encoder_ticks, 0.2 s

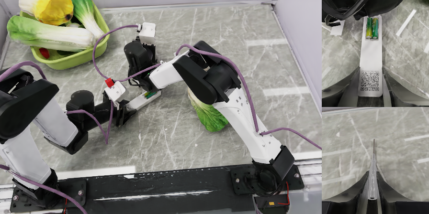R joints 43 147 91 43 56 10, 525 0 28, 96 -25 -11, -24 -97 2, 14. L joints -32 105 13 73 23 7, 264 77 23, 55 -78 -29, -82 -57 0, 35. Camera -130 9 715, 48 -4 -87, -8 -100 0
2533,3721,3089,2534,2688,2156,14,1682,3242,2192,2882,2313,2128,35

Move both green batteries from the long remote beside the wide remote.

2533,3721,3091,2531,2689,2156,0,1682,3242,2192,2882,2313,2128,20
